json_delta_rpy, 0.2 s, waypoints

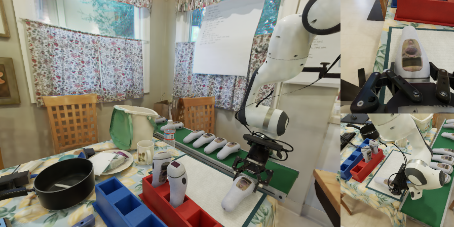R 401 -90 46, 28 73 -63, 95 -32 4, 69. Camera 456 521 471, 39 -88 -27, -91 -41 4

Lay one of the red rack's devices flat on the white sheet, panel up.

{"arm": {"position": {"x": 3.3, "y": 0.8, "z": 4.2}, "rotation": {"roll": 1.2, "pitch": 0.4, "yaw": -0.3}, "grip": 0.34}}
